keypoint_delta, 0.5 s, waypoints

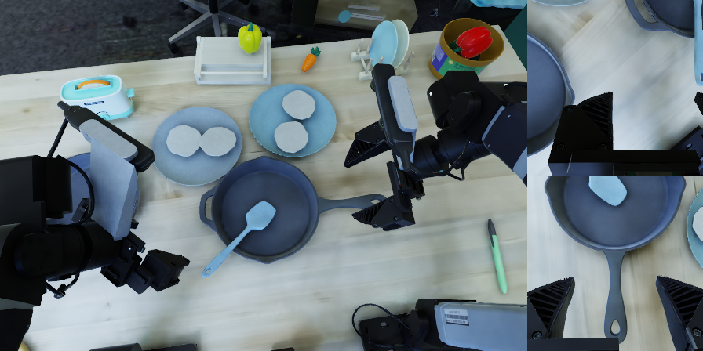R 158 531 217, -65 76 -5, -3 3 100, 93. L -177 515 122, 30 91 30, 82 -8 -57, 94. Camera 655, 0 91 41, 100 0 0

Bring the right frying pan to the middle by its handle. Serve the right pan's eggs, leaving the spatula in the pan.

R500500500500500495500501504 L501500497508496492504503500
